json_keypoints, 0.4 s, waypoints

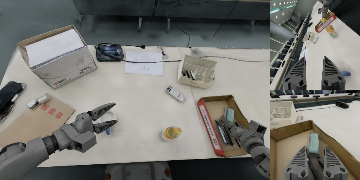R 461 -582 25, 62 -32 -72, -46 -89 1, 79. L 501 130 210, 48 -71 -52, -73 0 -68, 80. Camera 365 63 760, 42 -7 -91, -6 -100 5
{"right": {"points": [387.4, -542.8, 111.0, 484.1, -537.7, 24.5, 438.6, -625.6, 25.2]}, "left": {"points": [443.4, 214.8, 272.6, 464.3, 130.0, 176.2, 537.9, 129.9, 244.4]}}

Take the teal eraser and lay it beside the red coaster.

{"right": {"points": [391.4, -543.0, 112.4, 478.0, -558.2, 27.0, 455.7, -602.8, 26.9]}, "left": {"points": [443.5, 214.8, 272.6, 464.5, 130.1, 176.3, 537.8, 129.9, 244.3]}}
